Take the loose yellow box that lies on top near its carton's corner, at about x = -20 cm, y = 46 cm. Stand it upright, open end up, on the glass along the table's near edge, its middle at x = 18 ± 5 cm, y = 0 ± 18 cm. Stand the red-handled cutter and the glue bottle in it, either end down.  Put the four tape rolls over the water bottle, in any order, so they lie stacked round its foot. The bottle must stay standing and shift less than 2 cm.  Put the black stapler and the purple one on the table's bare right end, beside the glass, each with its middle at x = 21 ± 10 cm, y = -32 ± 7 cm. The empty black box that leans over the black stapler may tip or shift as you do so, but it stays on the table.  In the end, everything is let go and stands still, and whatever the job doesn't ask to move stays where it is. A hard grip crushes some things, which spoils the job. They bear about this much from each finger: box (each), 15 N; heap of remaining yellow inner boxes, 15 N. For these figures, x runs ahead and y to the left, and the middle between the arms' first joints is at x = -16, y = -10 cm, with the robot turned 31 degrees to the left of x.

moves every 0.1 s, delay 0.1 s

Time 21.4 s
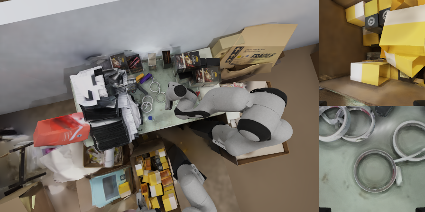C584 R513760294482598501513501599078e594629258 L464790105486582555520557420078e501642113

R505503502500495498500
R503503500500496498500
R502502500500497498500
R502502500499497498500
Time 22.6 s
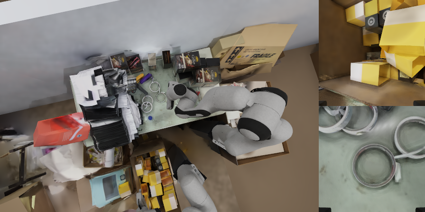C584 R515761295485599500509501600078e594630259 L464790105486582555520557420078e501642113

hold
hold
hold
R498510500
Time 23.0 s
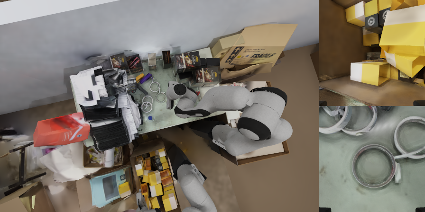C584 R515761295485599500509502600078e593631260 L464790105486582555520557420078e501642113

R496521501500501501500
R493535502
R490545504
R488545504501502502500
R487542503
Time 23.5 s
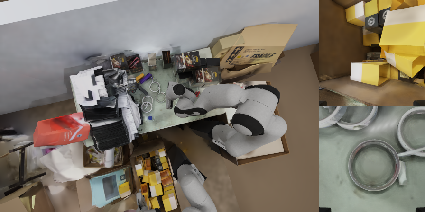C584 R514771295485599499509503600078e589635264 L464790105486582555520557420078e501642113

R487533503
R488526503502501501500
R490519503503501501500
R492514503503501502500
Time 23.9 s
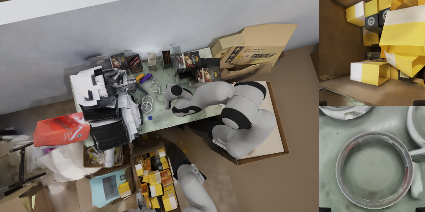C584 R512780295485599498510504599078e583642268 L464790105486582555520557420078e501642113

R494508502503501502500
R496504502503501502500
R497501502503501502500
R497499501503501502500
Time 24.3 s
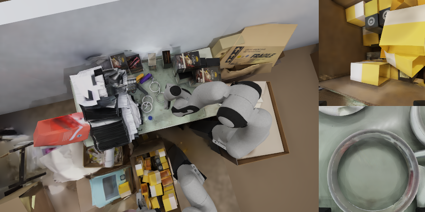C584 R511782296485599498510504599078e581644269 L464790105486582555520557420078e501642113

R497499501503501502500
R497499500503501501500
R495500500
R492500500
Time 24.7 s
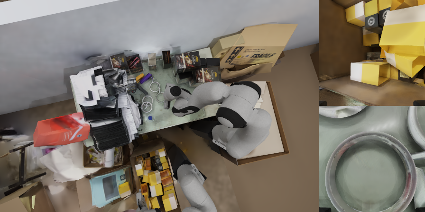C584 R511782296484599500511502599078e580644269 L464790105486582555520557420078e501642113

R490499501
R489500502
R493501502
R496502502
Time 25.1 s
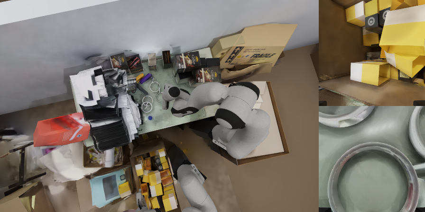C584 R507782296483599501511501599078e579644268 L464790105486582555520557420078e501642113

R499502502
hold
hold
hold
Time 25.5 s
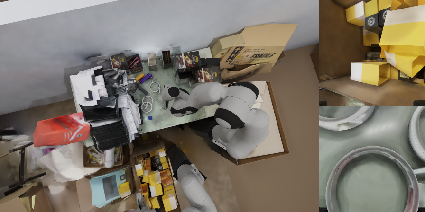C584 R507782296483599501511501599078e579645268 L464790105486582555520557420078e501642113

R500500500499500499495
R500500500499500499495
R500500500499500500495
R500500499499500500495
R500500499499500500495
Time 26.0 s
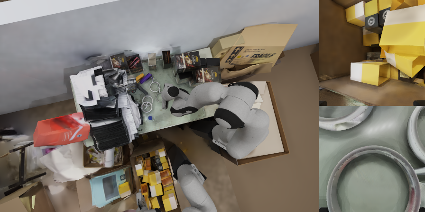C584 R507782296484599501511501599074e579645268 L464790105486582555520557420078e501642113

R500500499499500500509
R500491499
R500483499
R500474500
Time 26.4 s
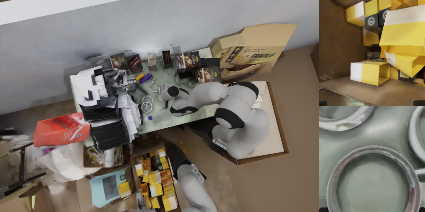C584 R507782296484599500511502599074e580644268 L464790105486582555520557420078e501642113

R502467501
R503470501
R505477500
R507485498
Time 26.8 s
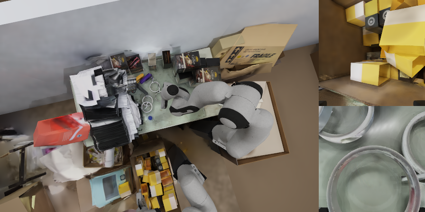C584 R505776297483599500512502599074e582642268 L464790105486582555520557420078e501642113

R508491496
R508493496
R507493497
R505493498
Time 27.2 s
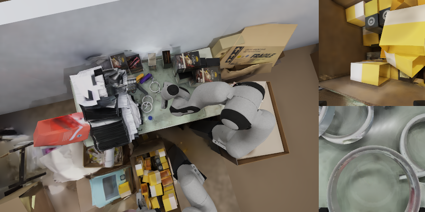C584 R506775296484599500512502599074e583640267 L464790105486582555520557420078e501642113

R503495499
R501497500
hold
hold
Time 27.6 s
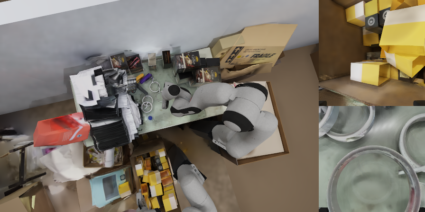C584 R507773296484599500511502599074e584639266 L464790105486582555520557420078e501642113

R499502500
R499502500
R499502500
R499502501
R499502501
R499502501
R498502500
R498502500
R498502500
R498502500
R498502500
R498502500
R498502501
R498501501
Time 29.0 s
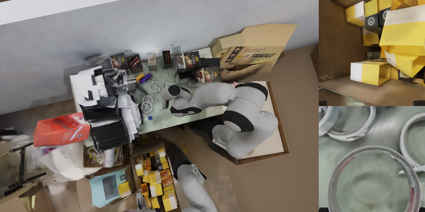C584 R507773296484599500511502599074e584639266 L464790105486582555520557420078e501642113

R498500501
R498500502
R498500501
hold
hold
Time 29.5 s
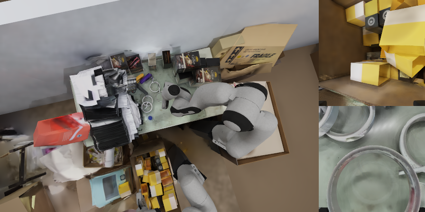C584 R507773296484599500511502599074e584639266 L464790105486582555520557420078e501642113

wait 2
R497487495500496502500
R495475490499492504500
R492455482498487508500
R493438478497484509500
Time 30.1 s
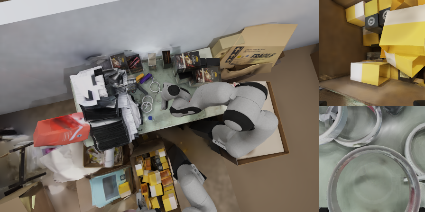C584 R504771294480598498506504600074e586638266 L464790105486582555520557420078e501642113

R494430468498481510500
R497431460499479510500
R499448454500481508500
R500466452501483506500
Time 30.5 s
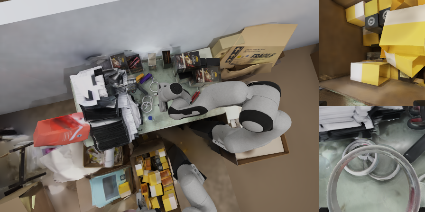C584 R495749284464593488485507599074e597632266 L464790105486582555520557420078e501642113

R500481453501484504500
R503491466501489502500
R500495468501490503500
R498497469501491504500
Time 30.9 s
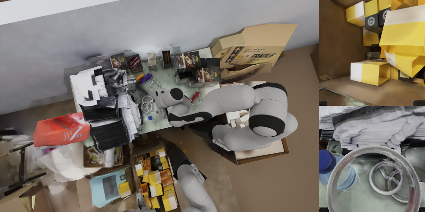C584 R491743273461591483472506596074e600630263 L464790105486582555520557420078e501642113

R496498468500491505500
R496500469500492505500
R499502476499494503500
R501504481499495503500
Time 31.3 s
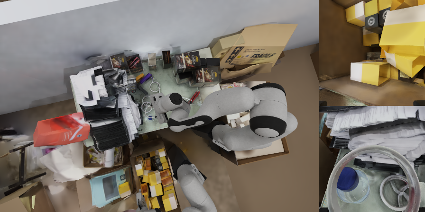C584 R488740265458589481464503593074e600630263 L464790105486582555520557420078e501642113

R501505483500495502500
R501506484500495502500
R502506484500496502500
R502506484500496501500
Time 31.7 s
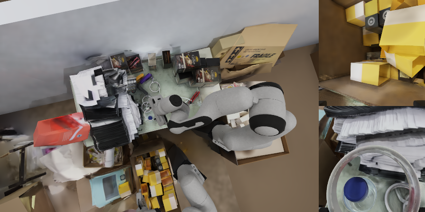C584 R486740261456587479460502592074e599631264 L464790105486582555520557420078e501642113

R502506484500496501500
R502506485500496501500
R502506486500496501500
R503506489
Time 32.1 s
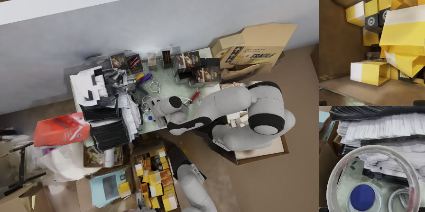C584 R484740258454586477458502591074e599631265 L464790105486582555520557420078e501642113

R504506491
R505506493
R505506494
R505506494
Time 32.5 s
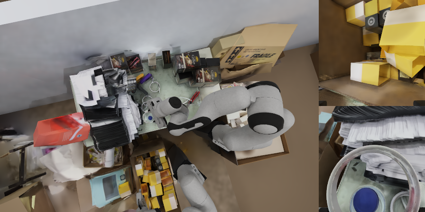C584 R484740257454586476457502590074e598632266 L464790105486582555520557420078e501642113

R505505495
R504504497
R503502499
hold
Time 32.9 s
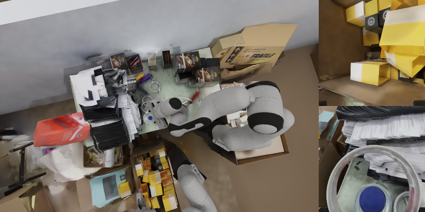C584 R485741255455586476455502589074e598632266 L464790105486582555520557420078e501642113

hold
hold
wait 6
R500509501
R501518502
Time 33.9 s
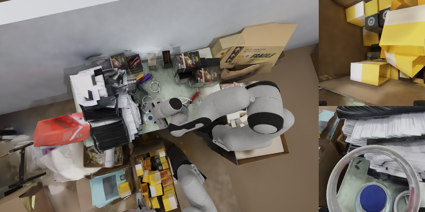C584 R486742256455586476455501589074e598632266 L464790105486582555520557420078e501642113

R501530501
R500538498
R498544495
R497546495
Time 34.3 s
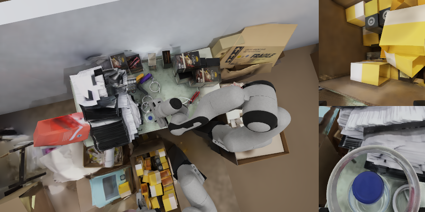C584 R487751257455587478456501590074e593636268 L464790105486582555520557420078e501642113

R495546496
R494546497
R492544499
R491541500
